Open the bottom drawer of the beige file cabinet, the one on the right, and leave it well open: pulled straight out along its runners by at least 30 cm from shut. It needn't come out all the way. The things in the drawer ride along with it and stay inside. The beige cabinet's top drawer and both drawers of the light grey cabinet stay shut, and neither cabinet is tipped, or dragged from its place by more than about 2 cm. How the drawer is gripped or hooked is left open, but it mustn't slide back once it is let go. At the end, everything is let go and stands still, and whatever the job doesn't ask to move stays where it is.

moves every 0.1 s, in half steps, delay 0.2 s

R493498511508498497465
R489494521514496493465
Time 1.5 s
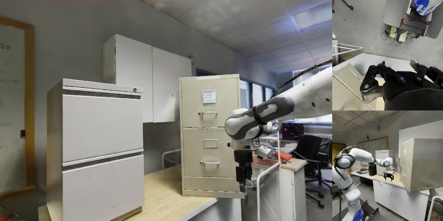C498 R585589428502600490436494423088e616494323

R477490541527490488466
R467486555538488482477
R461484561544486480487
R459482562548486480500
R463480563548486480500
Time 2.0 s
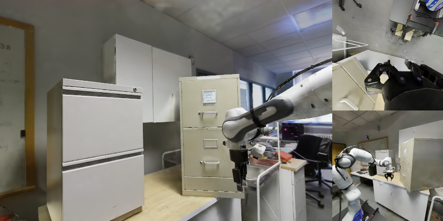C498 R582588435508600503440507420055e615494323

R465480562551486481500
R467480561549484482500
R469480560549484482500
R472480562549484482500
R473480565549486482500
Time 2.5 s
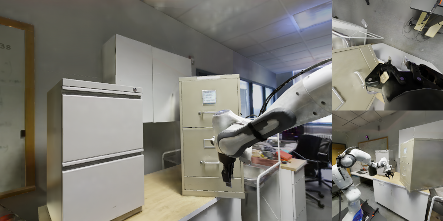C498 R575585447519593530450536421053e613493322

R474482569548486480500
R474486574546486481500
R473490576546484481500
R473490578547484483500
R476490579547484483500
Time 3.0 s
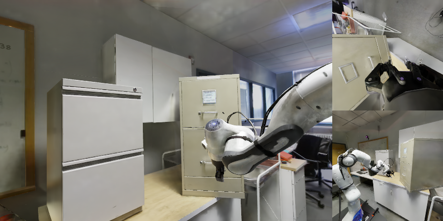C498 R569580461526574562466567434053e610493323

R477490581545484483500
R477488587545484483500
R477486587543484484500
R483490570532490488500
R489490564528492490500
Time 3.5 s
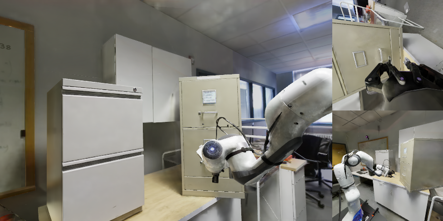C498 R566579474527548583483587455053e606494330

R491486557526494490500
R494484553526494490500
R496486548525496493500
R497488537519498495500
R497490533518498496500
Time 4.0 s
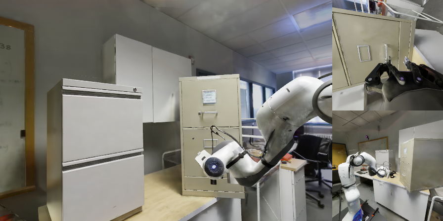C498 R565578483524532592492595469053e602496337

R498488530515498494500
R499488532515496494500
R501488532515496494500
R503490531516498496500
R503492525512500498500
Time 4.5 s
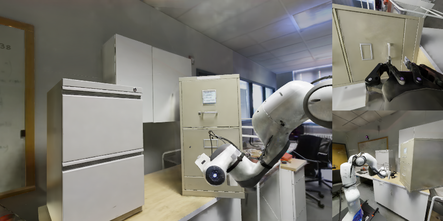C498 R564578487522524594496597476053e601497341

R500492517508500499500
R499492513506500500500
R498490511506500500500
R498490511
R500490511
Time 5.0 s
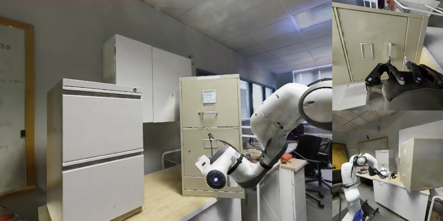C498 R565578489522520596498598480053e600497343

R499494509
R500498506
hold
hold
hold
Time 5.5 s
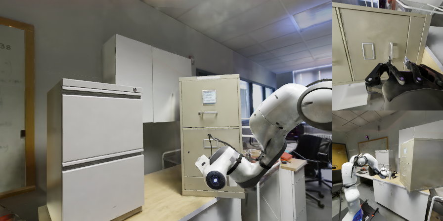C498 R565577491522518596498598483053e600497343

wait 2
R504500511
R508500523
R514502544
R518506560
R517508570
R517512575
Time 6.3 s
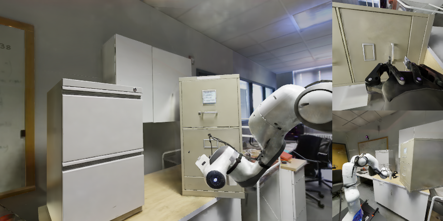C498 R566576494522516596498599484053e599498345

R510514569494496502500
R508512561494496502500
R503510548494496502500
R499508539494496502500
R496508525494496502460
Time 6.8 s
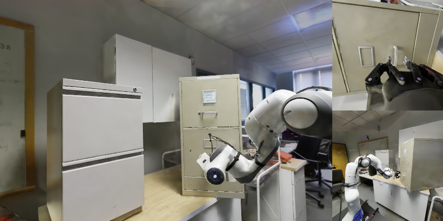C498 R570576505523515596498599485053e598501353

R495508515496496500460
R494508507496496500460
R495506504496496500460
R496506501496496500468
R496504501496496500478
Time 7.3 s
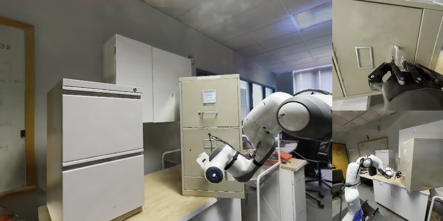C498 R570577509523516596497599485032e597503356

R498506501496496500487
R497506499496496500489
R497506499496496500489
R497506499496496500489
R497506499
R497506499
R497506499
R497506499
R495506487
R495506474
R489506448
R486506422
R482506394
R477506363
R476506349
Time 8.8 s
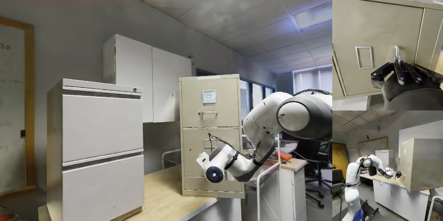C498 R570577509523516596498599485011e598502355

R475506334
R478506359
R478506355
R480506358
R477506351
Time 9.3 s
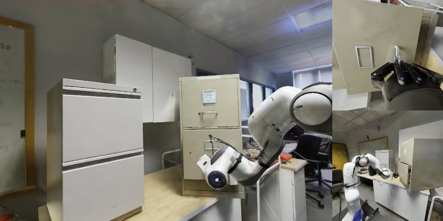C498 R568577495522515596498599485011e599498346

R478506342
R478504342
R476504336
R477504334
R480504360
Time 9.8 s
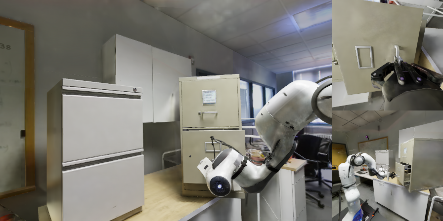C498 R566577481522516596498599484011e602495336

R481504368
R482504366
R480504358
R480504354
R479502344
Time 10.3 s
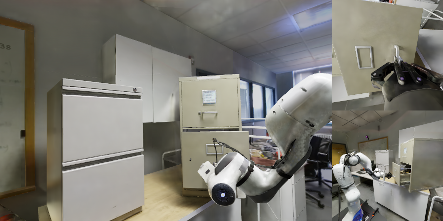C498 R563577466522516596498599484011e605494326

R477502340
R479502346
R479502344
R480502348
R480502354
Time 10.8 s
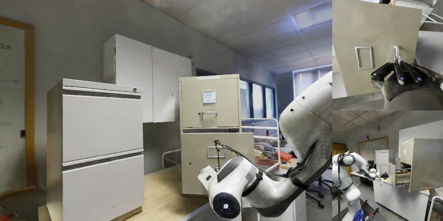C498 R561577449523517596497599483011e610494315

R484502382
R486502394
R489502406
R491500412
R490500416
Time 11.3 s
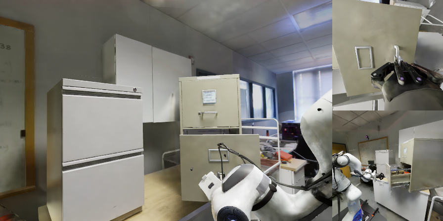C498 R558577433523517596497599483011e615495305

R492500422
R493500428
R495500434
R494500436
R494500438
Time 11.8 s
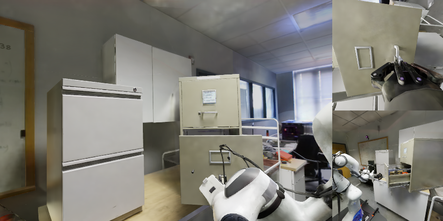C498 R557577427523517596497599483011e618496302

R494500438
R496500444
R496500448
R496500455
R497500458
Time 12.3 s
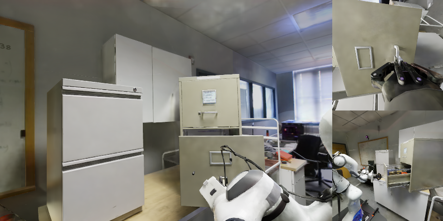C498 R557577423523517596497599483011e620496300

R497500458
R497500458
R497500458
R497500458
R497500458499496498540
R497500458499496498540
R497500458499496498540
R510500469499500498532
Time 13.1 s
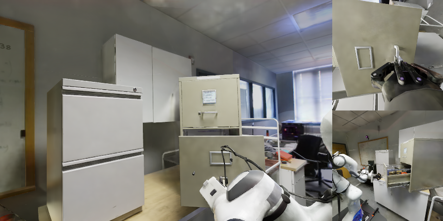C498 R556577422522517596497599483016e620497299

R519496482499502498523
R519494495499504498514
R513496500499502498505
R506498504
R500502504
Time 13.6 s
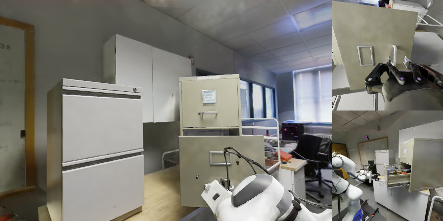C498 R556577417521517596498598483053e624498296

R498504505
R498504505
R498504505
R498504505
R495504504
R491504486500500500535
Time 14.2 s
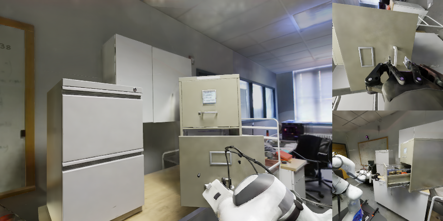C498 R557576417521517596498599483053e625498296

R484504469500500500535
R483502455500500500533
R484498451502500499524
R487496454502500499515
R492492462502500499506
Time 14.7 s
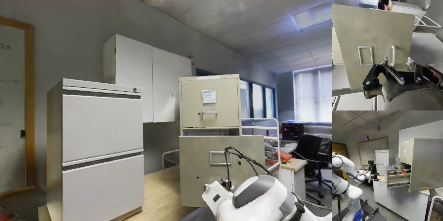C498 R556578414522519596498598482077e625498296

R497490469
R499488473
R501488474
R501488474
R501488474
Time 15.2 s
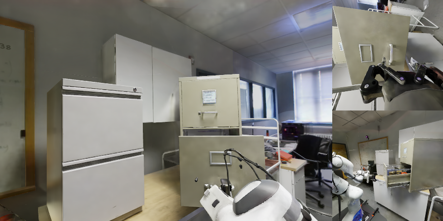C498 R554578408522520596498598480088e627499296

R502488478
R504488482
R504490488
R505490492
R505490492
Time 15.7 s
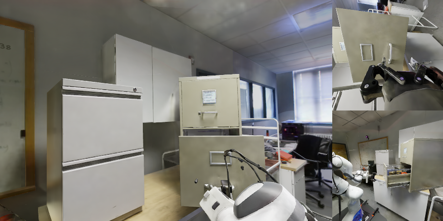C498 R553578405522520596498598480088e628499295

R505490492
R505490492
R506492493
R507494495
R506496498
R504498500
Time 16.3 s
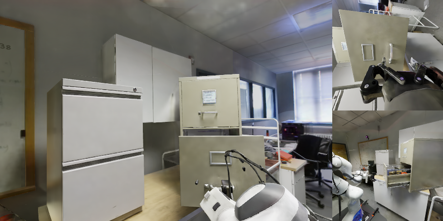C498 R553577404522518596498598482088e628500295

hold
hold
hold
R496502501
R496502501
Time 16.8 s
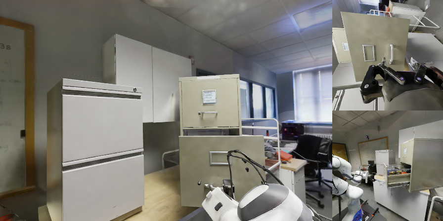C498 R554577404522517596498598483088e629500293

R496502501
R496502501
R496502501
R496502501
R496502501
R496502501
R496502501
R496502501
R496502501
R496502501
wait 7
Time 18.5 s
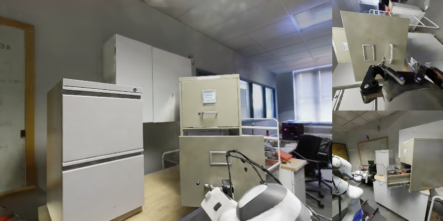C498 R553577404522518596498598482088e629500294

hold
hold
hold
hold
hold
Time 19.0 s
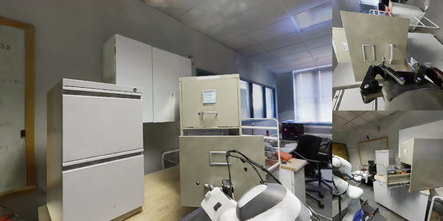C498 R553577404522518596498598482088e629500294

done
